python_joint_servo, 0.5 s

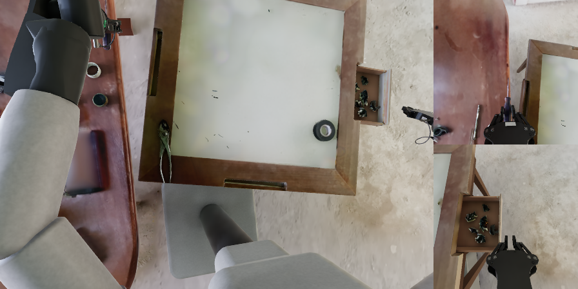R joints 39 76 -69 -44 78 26 25, 402 -699 45, 49 -10 -87, -19 -98 0, 12. L joints -97 29 120 -46 -134 54 22, 645 304 183, 32 2 -95, 1 -100 -1, 22. Camera 311 172 849, 3 -18 -98, -10 -98 17
right.servo_j([0.679, 1.328, -1.209, -0.773, 1.369, 0.449, 0.442])
right.gripper.move(0.012)
left.servo_j([-1.686, 0.498, 2.087, -0.795, -2.335, 0.943, 0.376])
left.gripper.move(0.022)

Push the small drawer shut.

left.servo_j([-1.671, 0.486, 2.086, -0.615, -2.395, 0.976, 0.394])
left.gripper.move(0.000)
